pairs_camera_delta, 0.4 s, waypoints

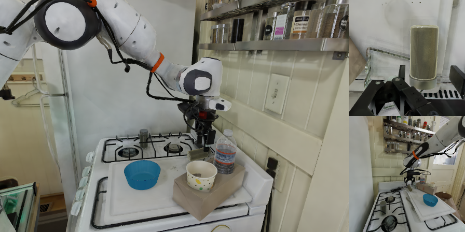R 115 124 814, -6 95 31, -27 -32 91, 64. Camera 501, 5 -95 -32

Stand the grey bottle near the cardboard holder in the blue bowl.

position x=+15 y=+30 z=+14 rotation rx=+0.2 ry=-0.9 rz=+1.1 grip=+1
